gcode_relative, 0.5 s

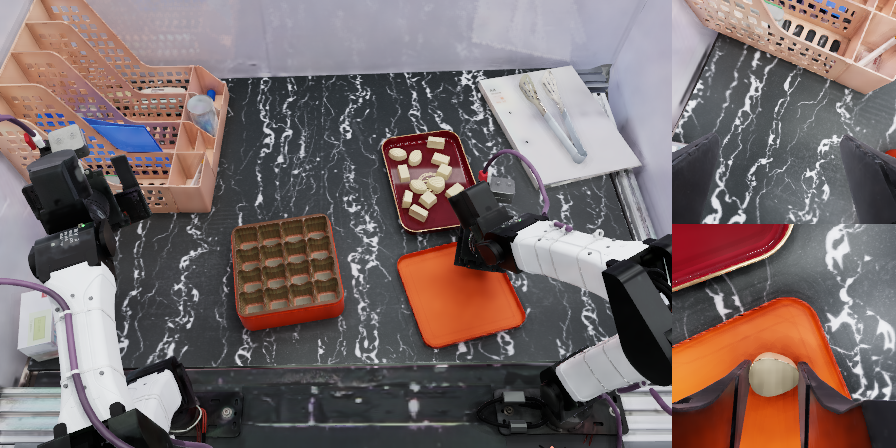R 274 -208 22, 56 -12 -82, -20 -98 1, 35. L 265 412 214, 77 33 -54, 40 -92 0, 91. Camera -222 25 929, 53 2 -85, 0 -100 -3

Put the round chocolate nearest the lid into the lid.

T1 G91 G1 X0.1 Y0.1 Z0.5 A0.0 B0.0 C0.0 S22.2
T2 G91 G1 X0.0 Y0.0 Z0.0 A0.0 B0.0 C0.0 S92.2
